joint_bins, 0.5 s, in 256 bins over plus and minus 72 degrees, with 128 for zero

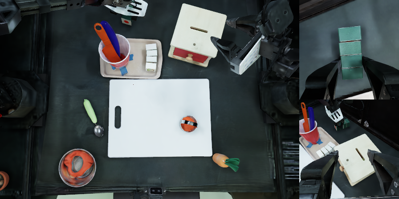R joints -2 -35 51 -67 41 83, 135 -169 245, 62 64 -46, 72 -69 1, 53. L joints 35 26 4 18 44 -49, 314 89 33, 33 -10 -94, -32 -95 -1, 37. Camera -99 17 713, 14 0 -99, -1 -100 0

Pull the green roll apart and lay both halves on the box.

128 128 128 129 128 127 228 127 116 127 107 128 174 85
